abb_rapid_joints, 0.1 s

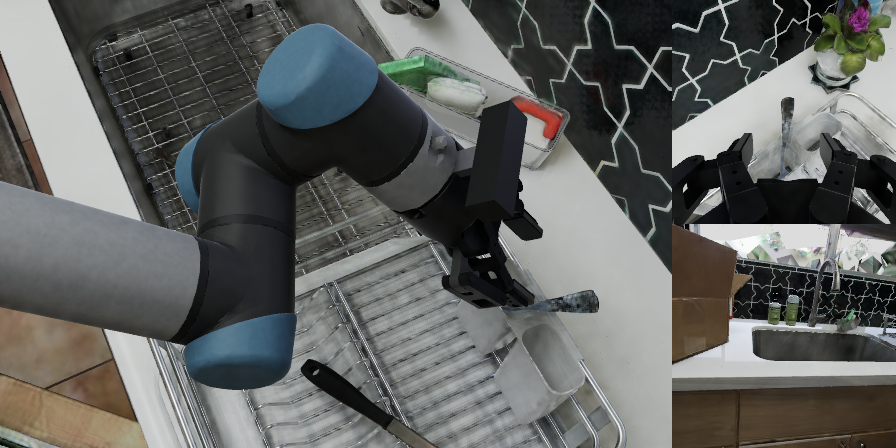R joints -196 -67 102 -166 -99 10, 723 -103 476, 59 -33 -74, -49 -87 0, 60. Camera 472 -361 1126, 13 46 -88, 96 -28 0
MoveAbsJ [-195.5,-67.1,101.9,-166.5,-99.2,10.5], vmax, fine, tool0;
g_MoveTo 59.8;

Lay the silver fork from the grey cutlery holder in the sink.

MoveAbsJ [-195.8,-66.7,101.7,-167.2,-99.4,10.0], vmax, fine, tool0;
g_MoveTo 60.1;
